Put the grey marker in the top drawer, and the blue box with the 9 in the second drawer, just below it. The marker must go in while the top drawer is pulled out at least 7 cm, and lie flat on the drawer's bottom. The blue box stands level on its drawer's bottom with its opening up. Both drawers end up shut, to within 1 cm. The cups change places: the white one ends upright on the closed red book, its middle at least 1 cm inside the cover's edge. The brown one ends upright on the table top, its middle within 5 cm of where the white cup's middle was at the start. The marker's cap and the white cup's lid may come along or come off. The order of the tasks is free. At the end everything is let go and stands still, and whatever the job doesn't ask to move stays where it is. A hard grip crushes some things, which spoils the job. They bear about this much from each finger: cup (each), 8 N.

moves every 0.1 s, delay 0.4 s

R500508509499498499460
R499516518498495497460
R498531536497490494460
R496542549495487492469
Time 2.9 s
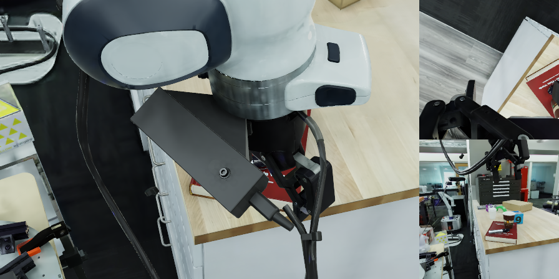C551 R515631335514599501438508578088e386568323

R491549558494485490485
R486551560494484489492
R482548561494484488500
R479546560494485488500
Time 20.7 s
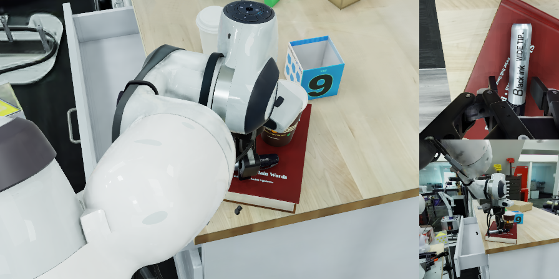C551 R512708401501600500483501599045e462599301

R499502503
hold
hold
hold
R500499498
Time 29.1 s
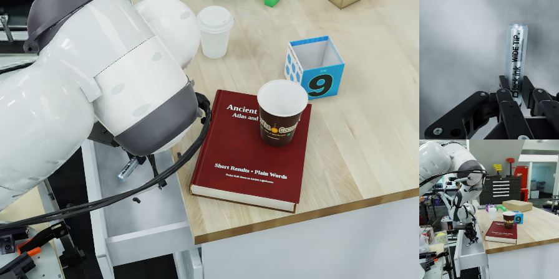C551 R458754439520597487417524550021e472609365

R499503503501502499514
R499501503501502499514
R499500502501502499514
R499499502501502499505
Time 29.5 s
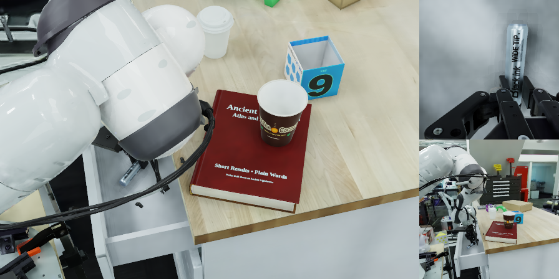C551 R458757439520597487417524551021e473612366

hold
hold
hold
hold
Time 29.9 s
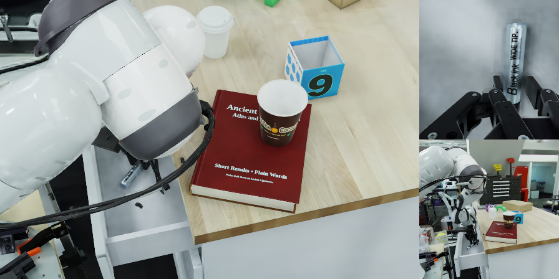C551 R458758439520597487417524551034e473613366

hold
hold
R501498499
R501498499
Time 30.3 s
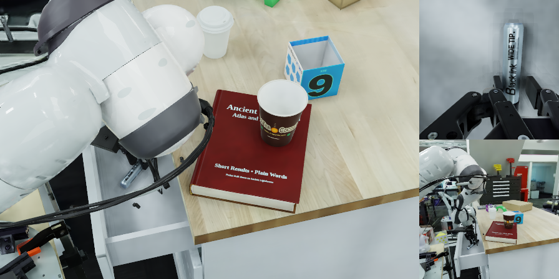C551 R458758440520597488418524552034e473613367

R501498499
R501498499
R501498499
R501498499
R501498499
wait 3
R499500498
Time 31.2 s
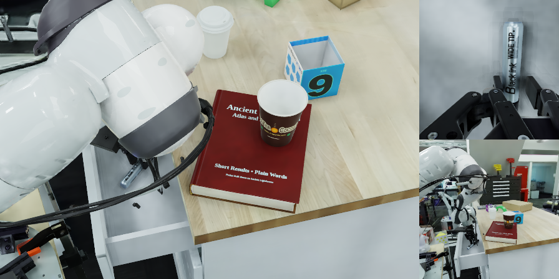C551 R458758440520597488418524553034e473613367

R498500498
R499500498
R499500498
R499500498
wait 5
R497489502
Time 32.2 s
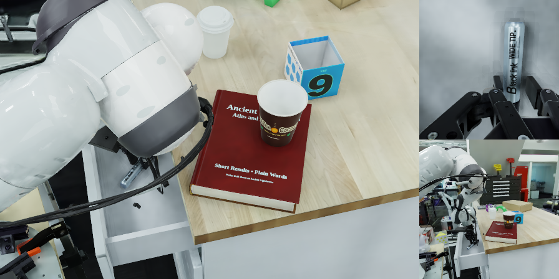C551 R458758440521597488418524552034e472612367

R495478503
R491456506
R486438506
R484425505499500501500
R484420502497498500500e464442481
R479431501495492497493e461448490
R473443502494487495493
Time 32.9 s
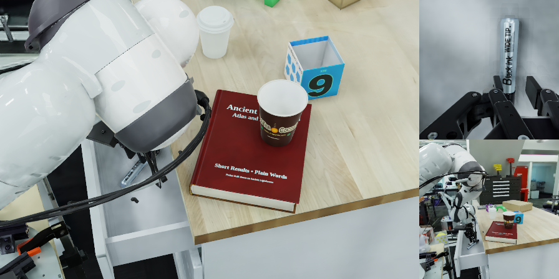C551 R456750443520597490418522553034e470606365

R461462506492480492494
R451476510491474491500
R442486515490469489500
R437491521490465488500
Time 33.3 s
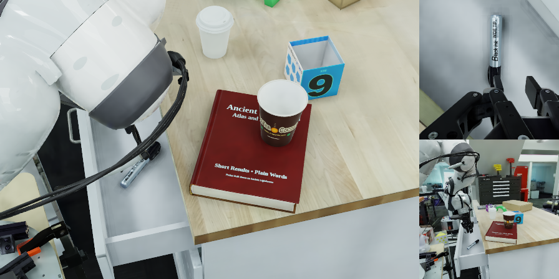C551 R450732446522597491417523550030e463595362

R442493524491464487500
R447495527492465487500e469505543
R462505528493471489500e476512541
R474513530494477491500
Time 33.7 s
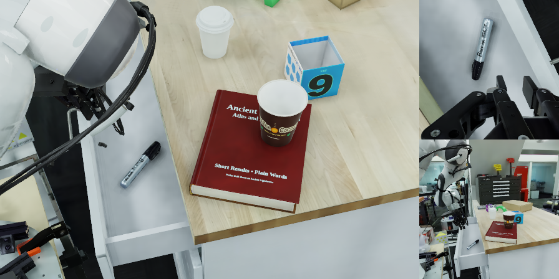C551 R432725448535593493409536521027e452589370

R490526530496485494500
R499538530496491497500
R506542526496496500500
R508543522496499502500
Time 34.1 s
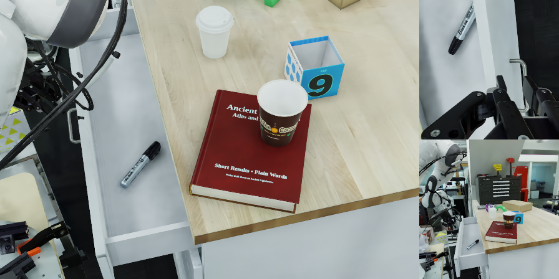C551 R416726451546589500412546492027e443590380

R511534519496500503500
R513524517497500502500
R516515515
R518509515
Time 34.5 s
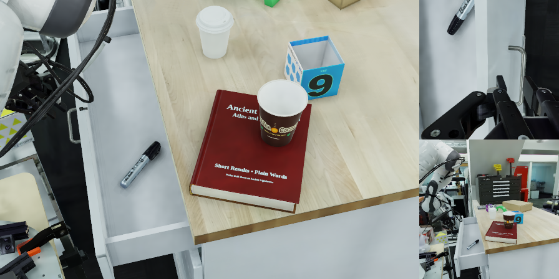C551 R416734457552585505416552482027e440595388

R531507516500499497500e508510503
R545508519501498494500e508509502
R560508521503497491500
R569507523504497489500
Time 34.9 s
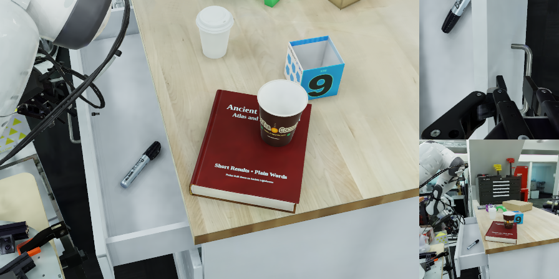C551 R419739459551586504416551483027e443599391

R572505523505497487500
R572504522506498487500
R567503521506499488500
R562503520506499489500
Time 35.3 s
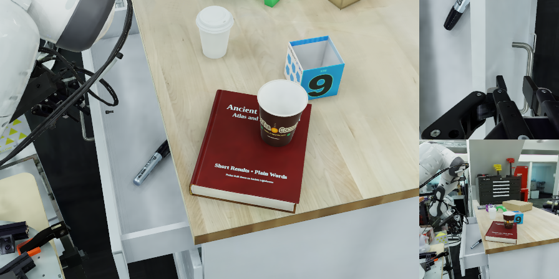C551 R428740461555583507419556482027e444600391

R551502517504499492500
R541503515503500494500e505509504
R533503514502500497500e505509503
R528503513
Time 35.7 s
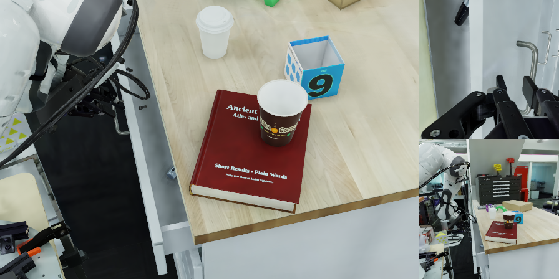C551 R450741467566574515428567483027e446601390

R520503511
R515503510
R510503509
R508503508
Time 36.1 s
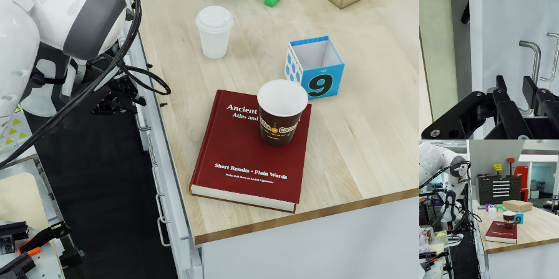C551 R458741469568571517431570485027e447602390

R508503508
R508503508
R508503508
R507503507
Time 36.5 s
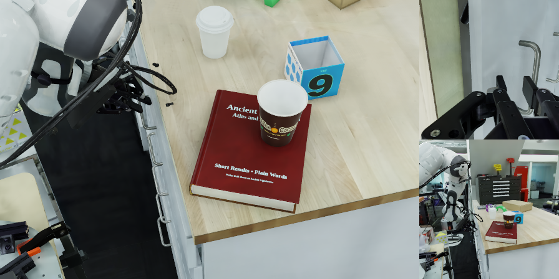C551 R461741469568571518431571485027e447602390

R505504506
R501505504
R499505501
R497505499
R498503497
